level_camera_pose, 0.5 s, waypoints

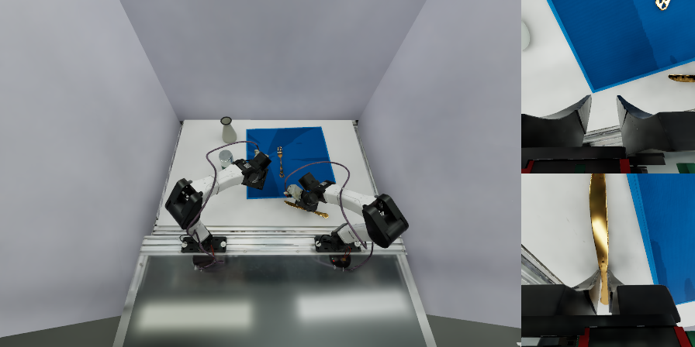R 231 956 353, -21 97 10, 37 -1 93, 11. L -31 867 440, 11 91 41, 96 1 -28, 43. Camera 972, 0 86 50, 100 0 0
R558739338479597510537499593011 L492717360511591541596501472043

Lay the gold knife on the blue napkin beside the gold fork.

R556728341466591526538488592000 L492717359512591540596500471044
